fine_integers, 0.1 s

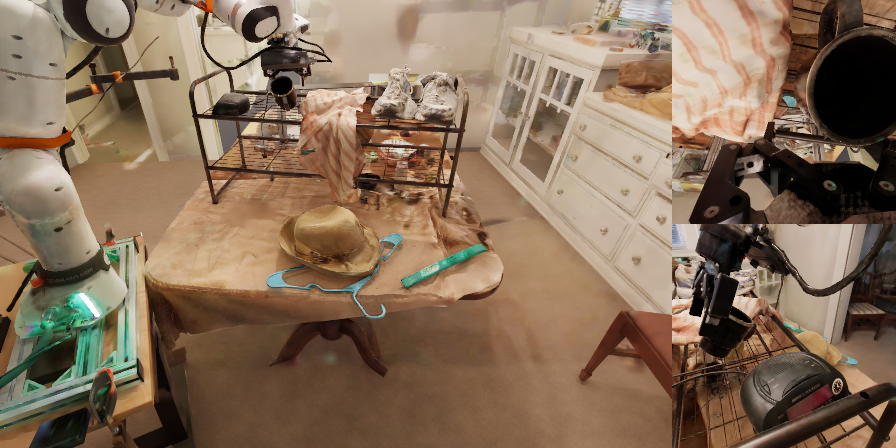R 656 385 374, 22 43 -88, -91 41 -2, 88. Camera 270 -804 675, 35 74 -57, 91 -42 0
65588,38507,37421,-14671,22549,3433,8806

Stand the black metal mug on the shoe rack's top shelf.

63352,36608,37542,-13218,21860,3784,8860
